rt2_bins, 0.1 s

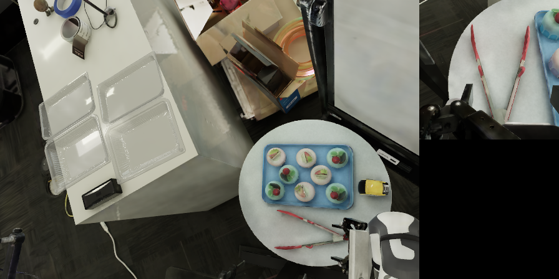R 338 -196 -269, 1 70 -71, 100 -1 1, 88. Camera 465 -190 717, 16 39 -91, 9 -92 -38

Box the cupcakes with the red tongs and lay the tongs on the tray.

0 128 128 128 128 128 128 1
